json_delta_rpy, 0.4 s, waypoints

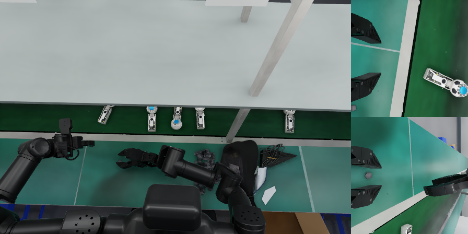R 325 291 53, 8 82 -57, 100 -9 1, 38. L 377 474 103, 25 5 -97, 17 -98 0, 66. Camera 38 -19 1224, 42 2 -91, 5 -100 0

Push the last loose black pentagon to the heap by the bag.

{"right": {"position": {"x": -1.6, "y": 11.6, "z": -16.9}, "rotation": {"roll": 0.0, "pitch": 0.4, "yaw": 0.0}}, "left": {"position": {"x": -0.2, "y": 0.0, "z": 0.0}, "rotation": {"roll": 0.1, "pitch": 0.0, "yaw": 0.1}}}
